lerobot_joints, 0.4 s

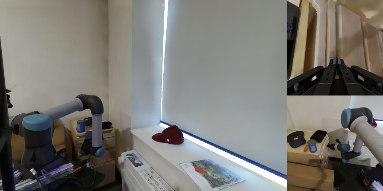R joints -181 -11 103 -239 -66 57, 652 217 -73, 78 38 -50, -29 -50 -82, 1. Camera -388 -806 554, 89 44 -12, 45 -89 2
{"j1.pos": -181.4, "j2.pos": -10.7, "j3.pos": 103.1, "j4.pos": -238.9, "j5.pos": -66.4, "j6.pos": 56.8, "grip.pos": 1}

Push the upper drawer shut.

{"j1.pos": -180.6, "j2.pos": -10.5, "j3.pos": 102.1, "j4.pos": -238.2, "j5.pos": -66.9, "j6.pos": 57.3, "grip.pos": 0}
